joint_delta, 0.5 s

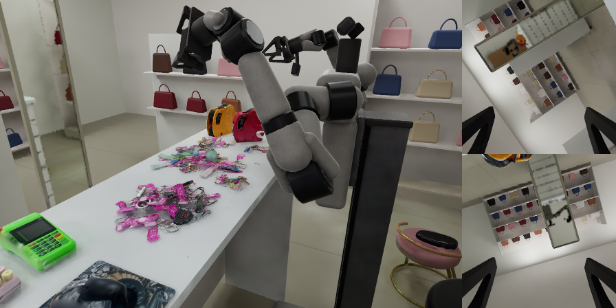R joints 34 68 126 -141 19 -50 -78, 276 -248 343, 93 1 -37, 10 95 30, 89. L joints 5 61 78 -134 16 -30 -78, 373 279 389, 86 -37 -35, -11 55 -83, 89. Camera -7 964 413, 32 -88 -36, -94 -34 0

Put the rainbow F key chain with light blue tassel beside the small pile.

L316471215551489620505500
